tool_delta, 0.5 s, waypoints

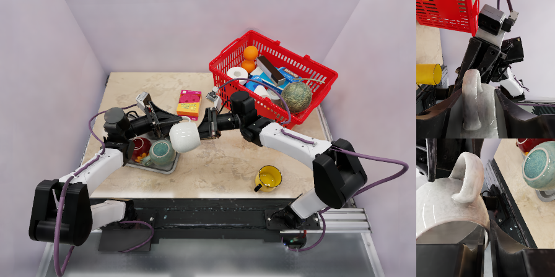R -47 620 349, -97 24 1, 23 90 37, 7. L -96 583 384, 91 1 42, 0 -100 3, 36. Camera 855, 0 88 48, 100 0 0

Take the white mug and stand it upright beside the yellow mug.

R501511468491500491493 L521495463504508502499
